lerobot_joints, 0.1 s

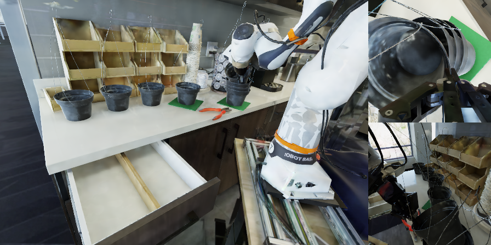R joints -23 -20 -47 -154 -102 143 7, 128 -487 182, -19 -73 -66, -21 69 -70, 2. Camera 282 511 396, 11 -88 -47, -98 -17 9
{"j1.pos": -23.1, "j2.pos": -20.5, "j3.pos": -47.1, "j4.pos": -154.0, "j5.pos": -102.3, "j6.pos": 143.2, "j7.pos": 6.6, "grip.pos": 3}

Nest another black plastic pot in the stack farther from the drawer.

{"j1.pos": -21.0, "j2.pos": -17.1, "j3.pos": -49.3, "j4.pos": -150.3, "j5.pos": -86.8, "j6.pos": 145.5, "j7.pos": -2.3, "grip.pos": 0}
